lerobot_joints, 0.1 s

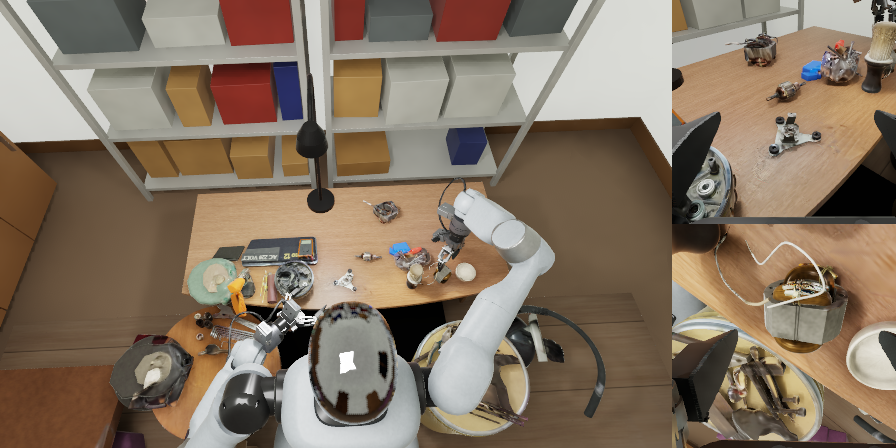R joints 42 52 -124 61 71 -41 -59, 467 -403 244, -28 7 -96, 62 -74 -24, 88. L joints 100 -52 -24 -124 -20 -3 20, 343 81 328, 68 -70 -21, -72 -70 0, 98. Camera -100 24 1556, 50 -2 -86, -5 -100 -1
{"right_j1.pos": 41.7, "right_j2.pos": 51.6, "right_j3.pos": -123.7, "right_j4.pos": 60.8, "right_j5.pos": 71.3, "right_j6.pos": -41.1, "right_j7.pos": -59.3, "right_grip.pos": 90, "left_j1.pos": 100.0, "left_j2.pos": -51.9, "left_j3.pos": -24.3, "left_j4.pos": -124.1, "left_j5.pos": -19.7, "left_j6.pos": -3.2, "left_j7.pos": 20.5, "left_grip.pos": 99}

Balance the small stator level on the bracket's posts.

{"right_j1.pos": 41.2, "right_j2.pos": 51.7, "right_j3.pos": -123.6, "right_j4.pos": 60.7, "right_j5.pos": 71.8, "right_j6.pos": -41.0, "right_j7.pos": -58.5, "right_grip.pos": 90, "left_j1.pos": 100.0, "left_j2.pos": -51.9, "left_j3.pos": -24.3, "left_j4.pos": -124.1, "left_j5.pos": -19.7, "left_j6.pos": -3.2, "left_j7.pos": 20.5, "left_grip.pos": 100}
